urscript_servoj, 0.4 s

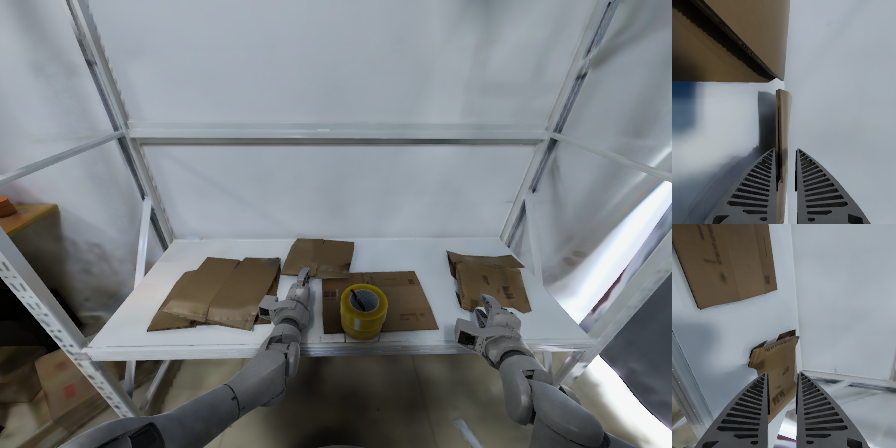R joints -64 -59 -32 -127 -29 -62 -7, 542 -380 98, 89 -27 -36, 35 -10 93, 37. L joints 31 21 55 -69 -135 -31 -18, 717 113 45, 98 -10 -17, 16 -2 99, 25. Base. Camera 42 25 673, 84 -1 -54, -1 -100 1
servoj([-1.1200, -1.0261, -0.5554, -2.2080, -0.4989, -1.0842, -0.1187]) # right
rq_move(176) # right
servoj([0.5387, 0.3663, 0.9588, -1.1984, -2.3592, -0.5360, -0.3203]) # left
rq_move(203) # left
set_base([0.000, 0.000, 0.0000])

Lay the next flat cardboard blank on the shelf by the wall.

rq_move(175) # right
servoj([0.5050, 0.4140, 0.9749, -1.3220, -2.3635, -0.5963, -0.0640]) # left
rq_move(200) # left
set_base([0.000, 0.000, -0.0001])
